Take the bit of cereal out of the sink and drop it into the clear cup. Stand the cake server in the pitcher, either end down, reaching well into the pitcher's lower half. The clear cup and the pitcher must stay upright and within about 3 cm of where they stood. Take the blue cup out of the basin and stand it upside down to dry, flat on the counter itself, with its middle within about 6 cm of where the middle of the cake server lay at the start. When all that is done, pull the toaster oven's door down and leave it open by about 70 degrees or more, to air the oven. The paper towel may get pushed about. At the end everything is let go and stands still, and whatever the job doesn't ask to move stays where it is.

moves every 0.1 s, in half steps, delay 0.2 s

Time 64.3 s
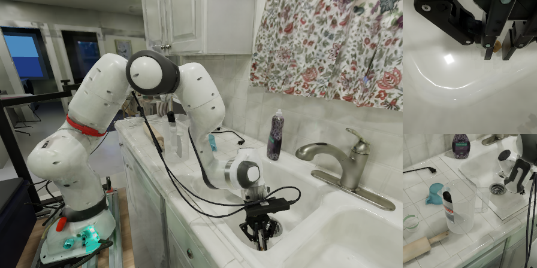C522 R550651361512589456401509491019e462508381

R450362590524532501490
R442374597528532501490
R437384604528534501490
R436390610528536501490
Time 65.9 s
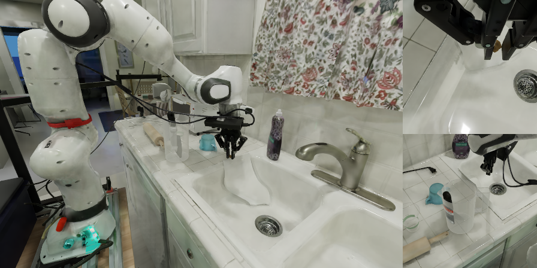C522 R527595418506600496416507554019e420482381

R457456569516514498490
R456454571518514498490
R453452580520516498490
R459458567518512498490
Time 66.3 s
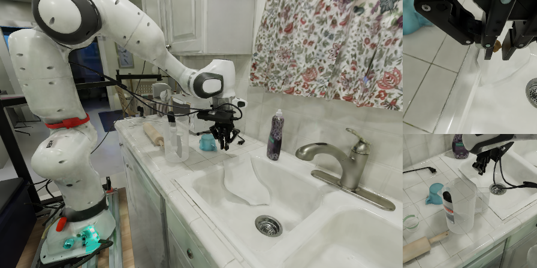C522 R521590428507600502421505561019e415481381

R461458569518514496490
R462456573520514496490
R459452581522516496490
R463460569518512496490
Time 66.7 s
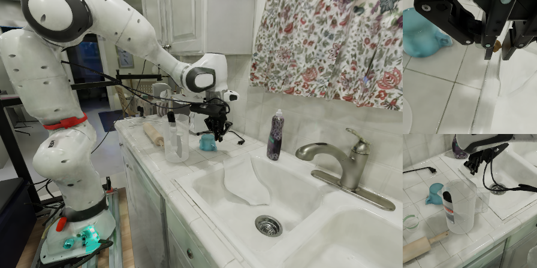C522 R516584438510599509426501567019e409480380

R461458569518514496490
R462456573518514496490
R459452581519516494490
R465460568518512496490
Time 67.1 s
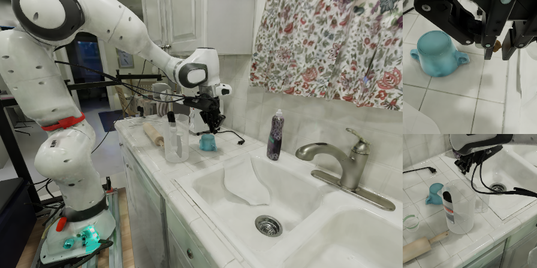C522 R511579448513598515431498572019e404480379

R459462569518514496490
R458464571518514498490
R453462580518516498490
R461468567514512498490
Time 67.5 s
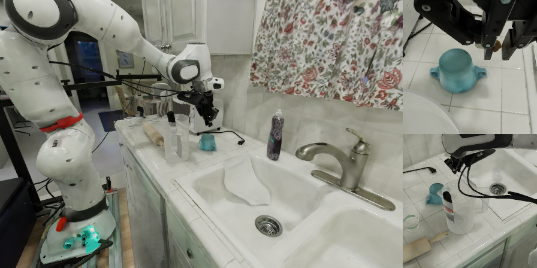C522 R506574458517596521437494577019e400480379

R455476567512510501490
R451484570510510503490
R442488577509512505490
R455490563508508503490
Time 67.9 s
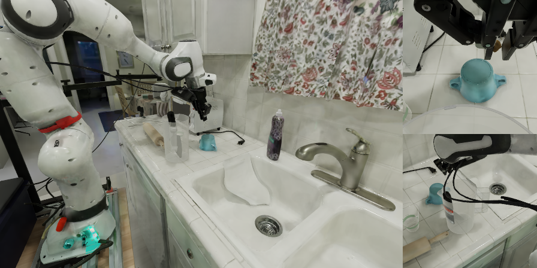C522 R499570467519595525442491581019e397480379

R451494564507508505490
R449498564505508508490
R440502573503508510490
R451502566501504508490
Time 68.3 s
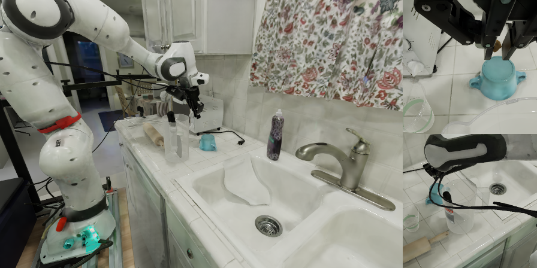C522 R491571476518595526446488583019e396480380

R449508568499504510490
R450512572498504514490
R444516579496504517490
R457512567496502515490
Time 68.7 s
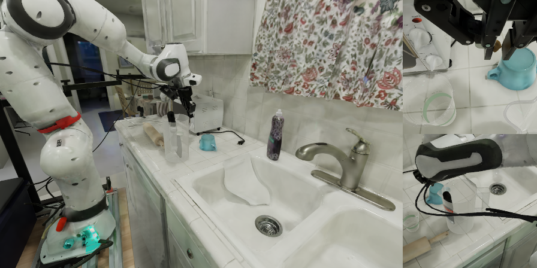C522 R482572484516595525450486585019e396480381

R455516565494500517490
R455522563492500519490
R453524564490500521490
R458522559492498519490
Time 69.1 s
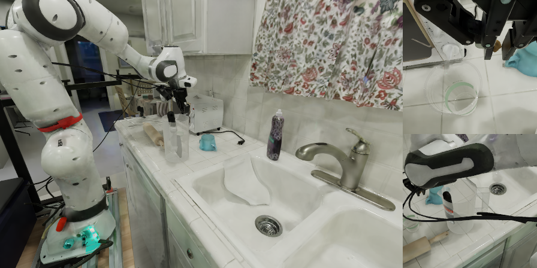C522 R474576491510597523453484587019e400480384

R468520552494498519490
R475518543494496517490
R480516536494496515490
R482512534494496515490
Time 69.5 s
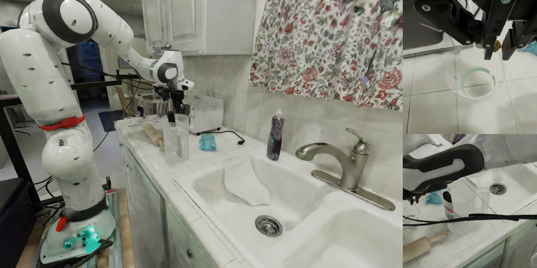C522 R468581497503598520454484588019e405481387

R483508532495496513490
R485506530495496511490
R489502525497498508490
R491502523497498508490
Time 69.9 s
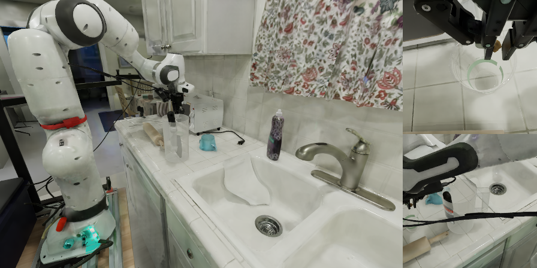C522 R466584499499598518455483588019e408482390

R492504521497498506490
R492506521497496506490
R494502519497496506490
R494498519499496506490
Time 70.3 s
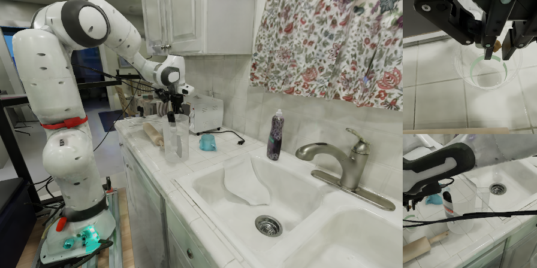C522 R465586500497598517455483588019e410482391

R496492519
R498490518
R498490516
R498490516
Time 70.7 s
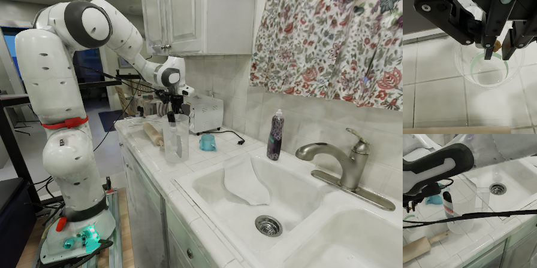C522 R465587500497598517455483588019e411483391

R498492514
R499496510
R501498506
hold
